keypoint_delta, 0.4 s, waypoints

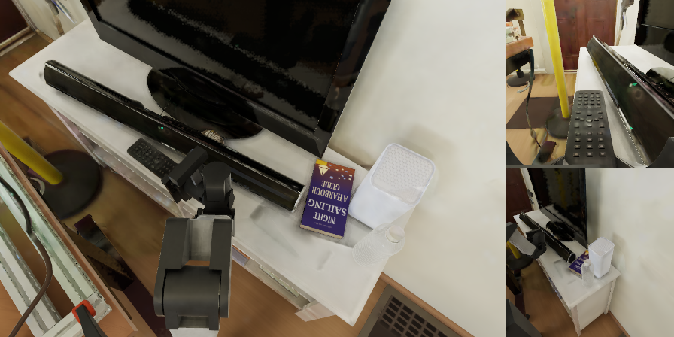R -188 747 364, -78 17 59, 61 1 80, 52. Camera 777, 2 89 46, 100 -2 0

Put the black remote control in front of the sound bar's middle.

R497516507523500530473500466
